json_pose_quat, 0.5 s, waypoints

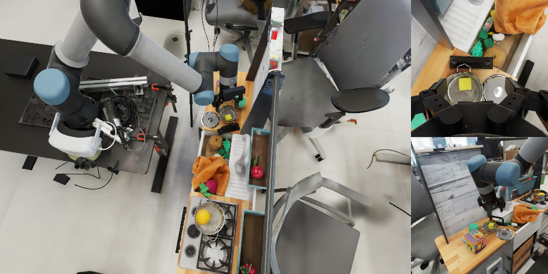R 634 180 247, 11 -34 -93, -87 -49 8, 85. Camera 638 -343 1190, -7 36 -93, 98 20 0
{"arm": {"position": [0.634, 0.180, 0.247], "rotation": [0.124, 0.854, -0.487, 0.136], "gripper": 0.085}}

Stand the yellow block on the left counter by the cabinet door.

{"arm": {"position": [0.633, 0.205, 0.203], "rotation": [0.127, 0.846, -0.495, 0.150]}}
